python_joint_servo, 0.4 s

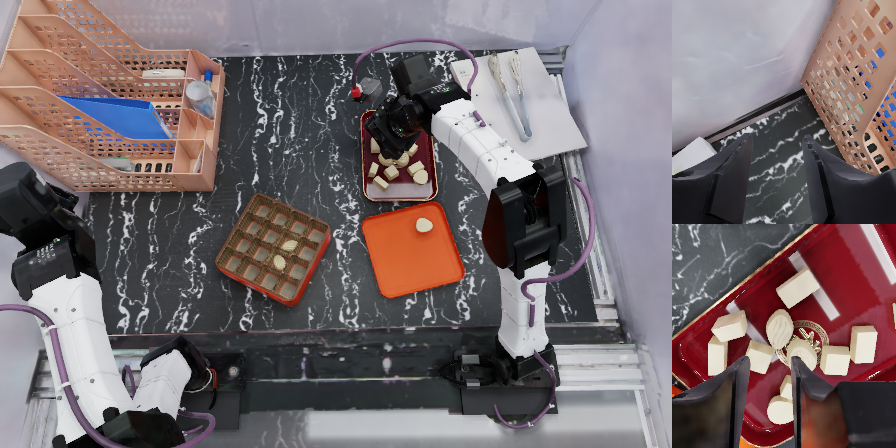R joints 21 128 109 -47 -16 -29, 461 -95 74, 27 38 -88, 81 -59 -1, 31. L joints 28 60 54 -22 -28 -22, 259 518 245, 47 78 -42, 88 -46 13, 40. Camera -10 23 894, 34 0 -94, -1 -100 -1
right.servo_j([0.374, 2.237, 1.908, -0.827, -0.274, -0.503])
right.gripper.move(0.031)
left.servo_j([0.489, 1.053, 0.949, -0.385, -0.488, -0.387])
left.gripper.move(0.040)

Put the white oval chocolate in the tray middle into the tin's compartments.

right.servo_j([0.365, 2.241, 1.912, -0.816, -0.291, -0.514])
right.gripper.move(0.030)
